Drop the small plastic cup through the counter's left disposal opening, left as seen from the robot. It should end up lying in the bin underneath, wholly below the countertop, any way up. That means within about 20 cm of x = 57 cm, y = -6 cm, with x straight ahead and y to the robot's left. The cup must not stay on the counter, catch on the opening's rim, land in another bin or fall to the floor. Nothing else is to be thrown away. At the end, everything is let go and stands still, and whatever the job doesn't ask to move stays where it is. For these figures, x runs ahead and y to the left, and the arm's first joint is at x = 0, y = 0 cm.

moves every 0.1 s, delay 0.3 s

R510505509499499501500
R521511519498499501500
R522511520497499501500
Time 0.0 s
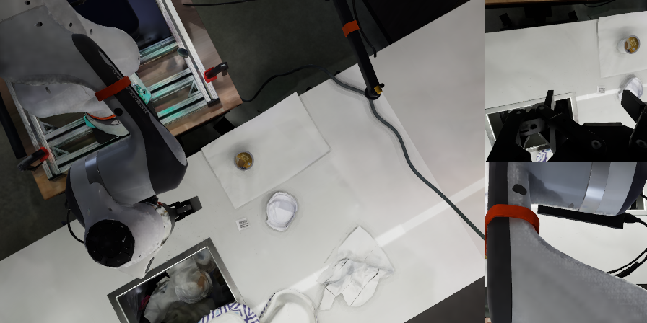C583 R462764256510598515592485536087e402668350

R526514524496500501500
R528514526495501501500
R531516529495501501500
R524512523496501501500
R524513523495501501500
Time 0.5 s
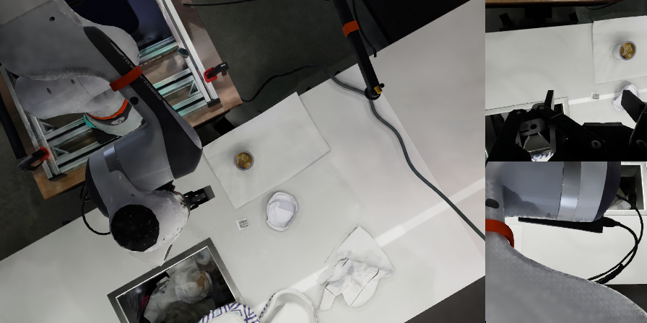C583 R469768263507599514591488539087e402669351

R525515523495501501500
R529518527495501501500
R523515522496501500500
R523518521496501500500
R524521521496501501500
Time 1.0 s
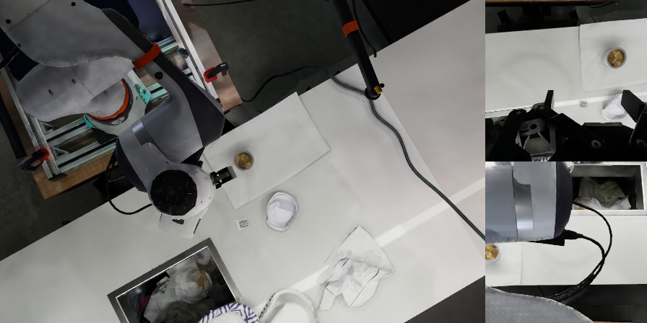C583 R480774272504599509591492541087e402669352

R528525524496501501500
R524521520497501501500
R523524519497501501500
R523527517497501501500
R523529518497501501500
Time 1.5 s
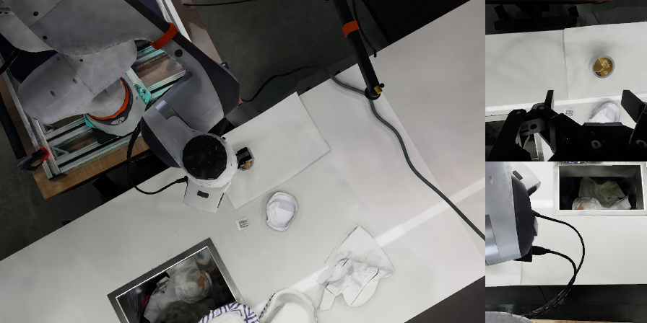C583 R489782282502600504590497543087e404668350

R521528517
R517526513
R512523508
R509520505500502500500
R507518504
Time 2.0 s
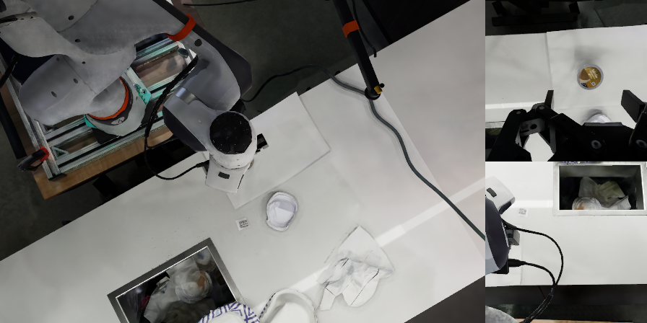C583 R495792288500600501589500545087e410666346

R506515503
R505513502
R505511501
R504510501
R504510500
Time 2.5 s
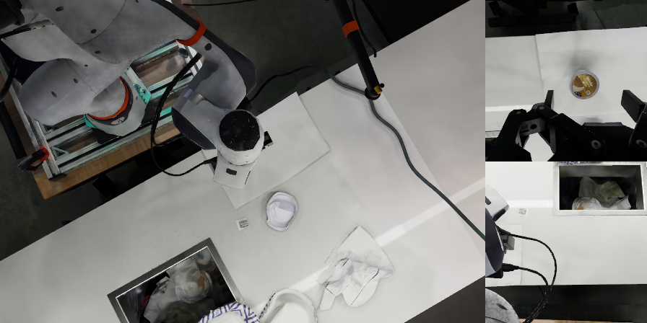C583 R497797290500600501589500545087e415665341

R503508500
R502506499
R501503498
R500502497
R500501497
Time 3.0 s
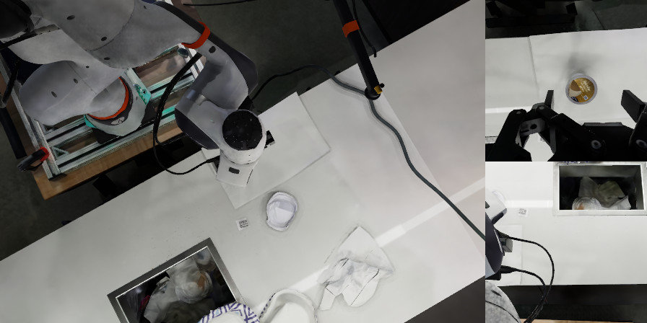C583 R498800291500600502590499545087e417664339

R500501497
R500501497
R500500497
hold
hold
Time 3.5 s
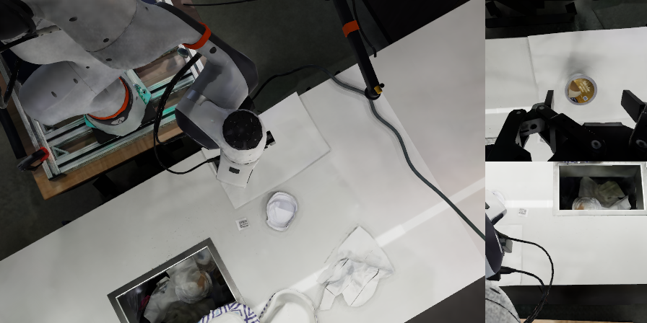C583 R499800290500600501590499543087e417664339

hold
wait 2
R499509499
R499517498499500501500
R498523497
R498523498
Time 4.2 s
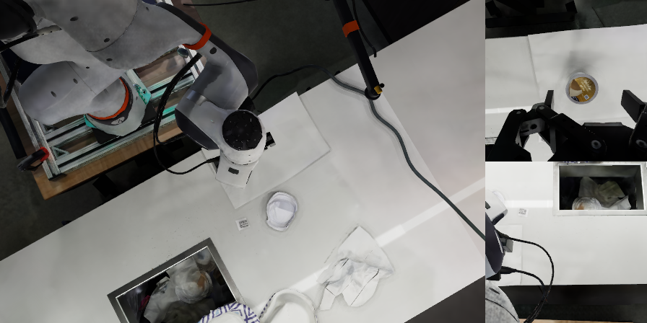C583 R499801290500600500590499543087e419664338

R499521499
R500517499
R500514500
R500512500
R500511500
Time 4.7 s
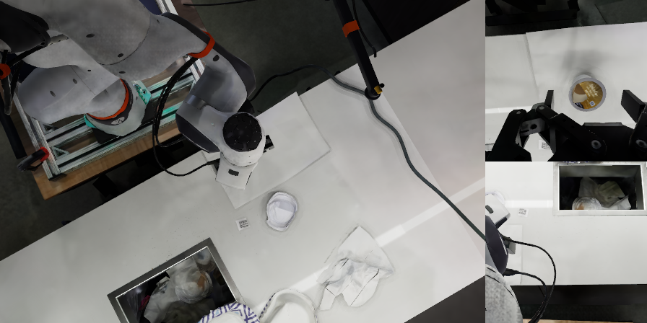C583 R498808289500600500590500543087e423664333

R499511500
R499509500
R499507500
R499504500
R499502500
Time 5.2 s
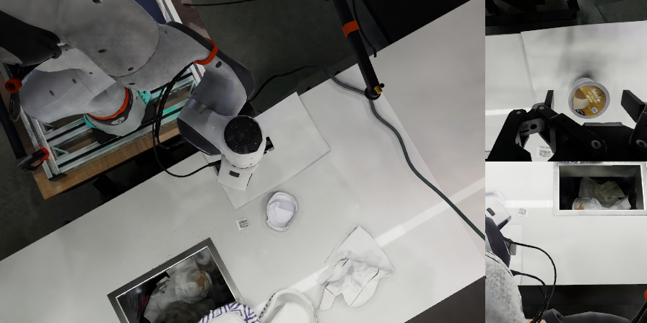C583 R498812289500600500590500543087e426664330

hold
hold
hold
R499500499499500500460
R499500499499500500460
R499500500500500500460
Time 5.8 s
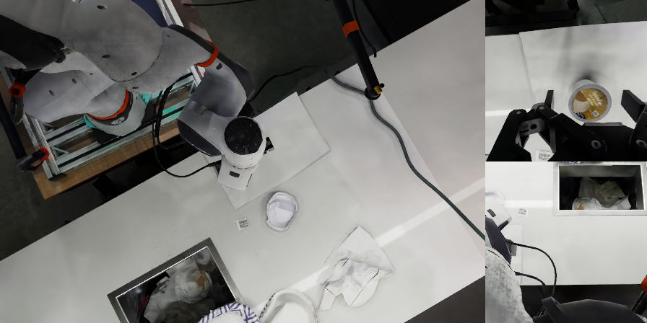C583 R498812289500600500590500543086e427664328

R499500500500500500460
R499500500500500500460
R500500500500500500460
R500500500500500500460
R500500500500500500460
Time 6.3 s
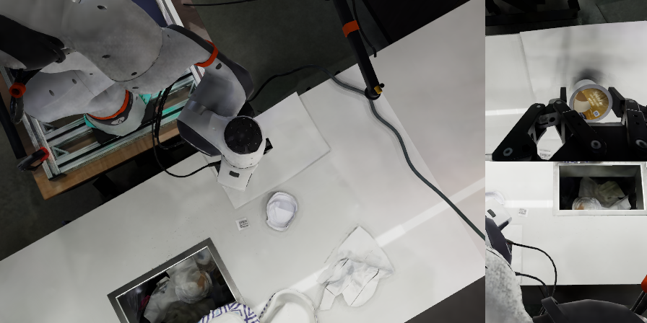C583 R498813289499600499590501543049e427664328

R500500500500500500460
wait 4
R499487499
R499475498
R491463482
R483453468
R479461460
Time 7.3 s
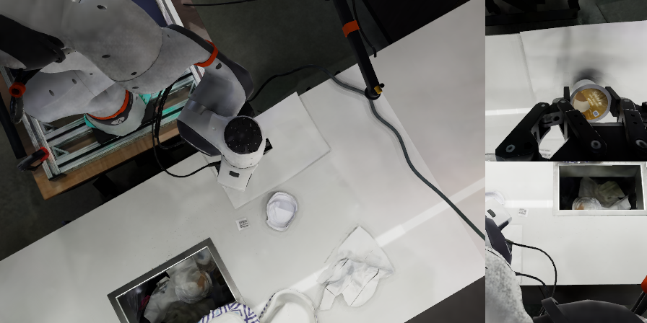C583 R498811288500600499591501542049e425664331

R478472458
R477484459502497500490
R484492473503497501490
R484495472503497501490
R485495469503497501490
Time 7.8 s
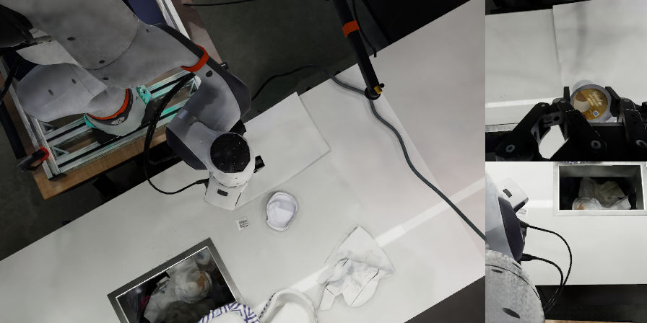C583 R491801273501600497591501541049e420664335

R483496462503497501490
R487497470503497501490
R487498469504497501490
R487499466504497501490
R484498460503497501490
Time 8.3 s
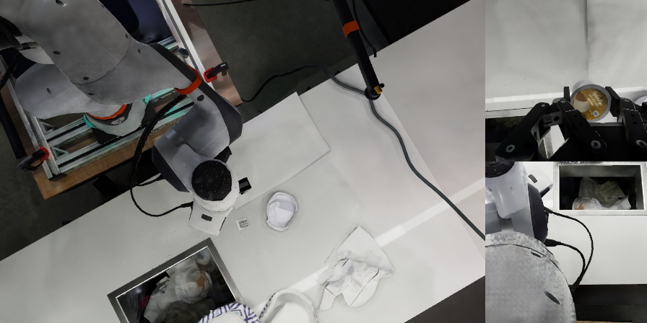C583 R484800261500600496591501541049e420664332

R488499469503497501490
R487499467503497501490
R487499465503497501490
R484498459503497501490
R488499468503497500490
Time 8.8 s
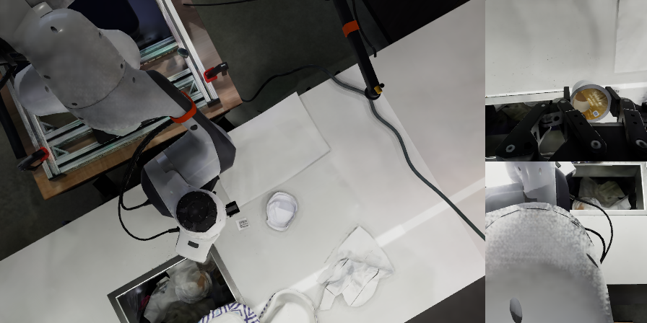C583 R478800250500600497591501541049e422663327

R486500466504497500490
R485500464504497501490
R482499458503497501490
R487499468503497501490
R486500467504497501490
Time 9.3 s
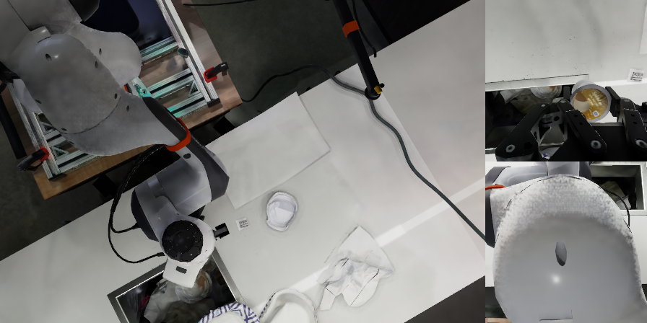C583 R473800237501600497591501541049e423664319

R485500465504497501490
R482499459503497501490
R486499467503497501490
R485502466504497501490
R484504464504497501490
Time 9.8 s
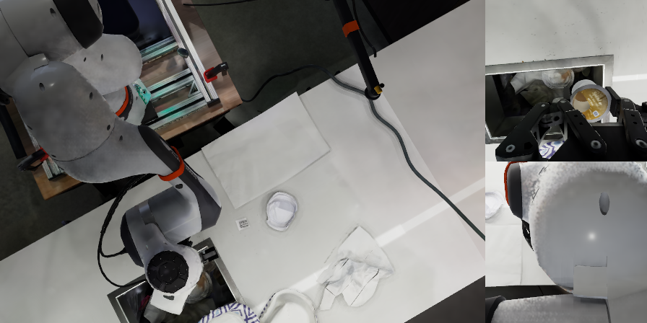C583 R467800224501600497591501541049e424665312

R481505458503497501490
R482517461503497501490
R486528468503497501490
R491534475503496501490
R495531480502496501490
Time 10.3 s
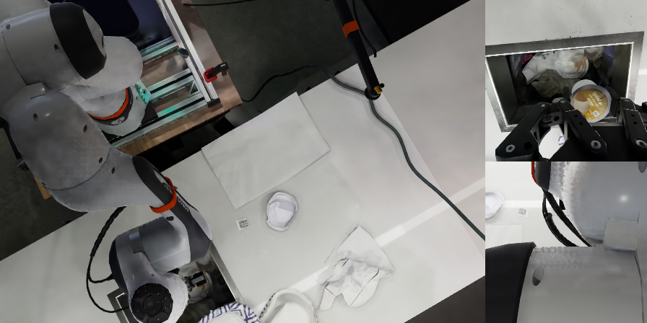C583 R459802210501600497591501540049e425667301

R498528485502497500490
R499523488501497500490
R500519491500497500490
R499516492500497500490
R499513493500497500490
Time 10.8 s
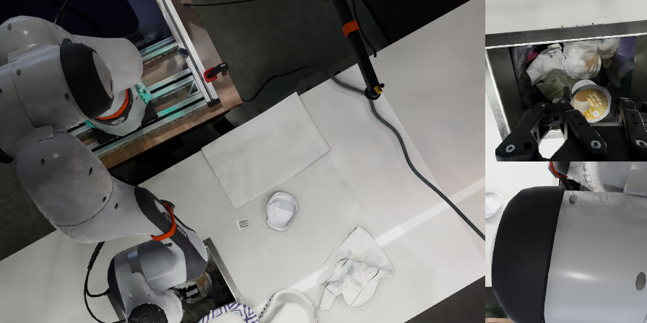C583 R458812207500600500591500541049e426671292

R499511493
R499510493
R498510493500497501490
R498510493
R498507493
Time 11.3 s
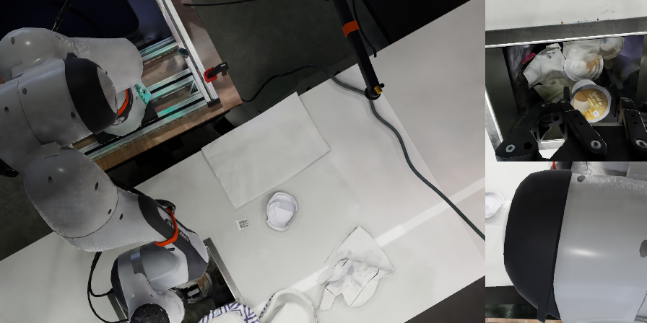C583 R458817206500600500591500541049e427673287

R499505493
R499502493
R499501494
R499500494
R499500494
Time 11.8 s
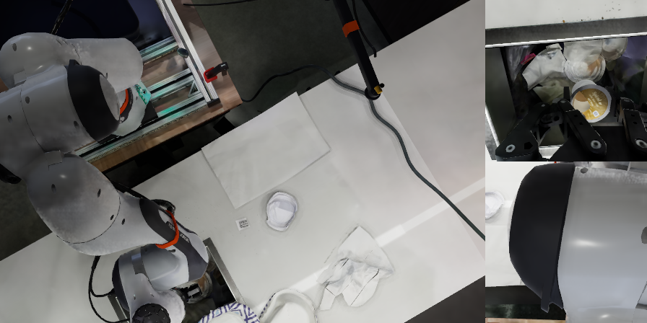C583 R458820206500600500591500542049e428674285

R500500495
R501501497
hold
hold
hold
hold
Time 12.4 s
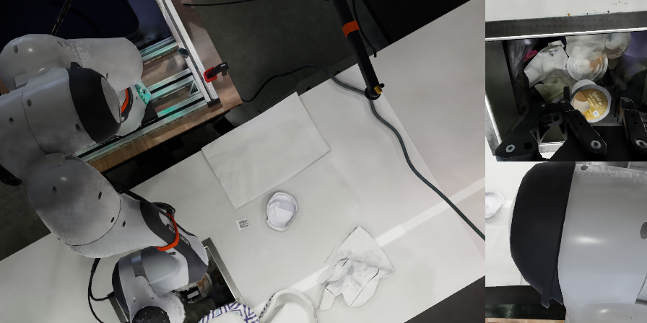C583 R458820204500600499590501543049e428675285

R499499501
R499499501
R499499502
R499499502
R499499502
R499499502
R499499502
R499499502
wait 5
R500497500500500500538
R500496500500500500538
R500491500500500500538
